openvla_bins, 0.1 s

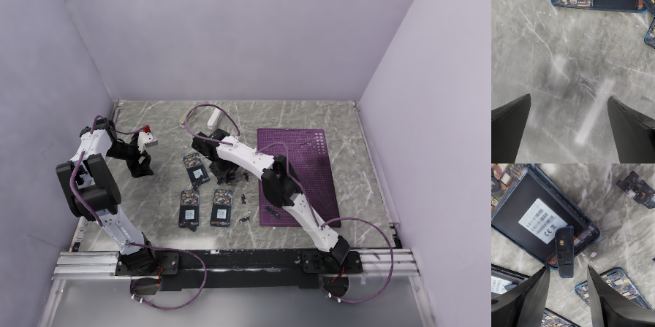R -86 52 1052, 18 31 93, 77 54 -33, 42. L -361 -5 1002, 61 14 78, 42 77 -47, 86. Camera 954, 3 -52 -85

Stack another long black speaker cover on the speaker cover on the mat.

128 129 129 128 128 128 125 128 128 128 128 128 128 255
